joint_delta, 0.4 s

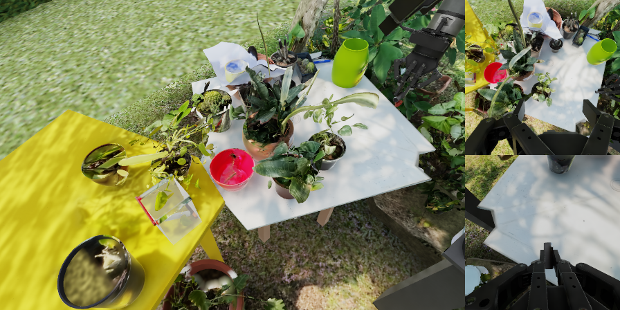R joints -44 -110 -116 -25 114 -50, 432 101 94, -8 49 -87, 99 16 0, 15. L joints -44 -55 -110 -84 71 41, 378 375 426, 47 0 -88, 1 -100 0, 87. Camera 153 822 659, 56 -25 -79, -54 -84 -11

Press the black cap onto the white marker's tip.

R442620473439471585485 L500500500500500500501
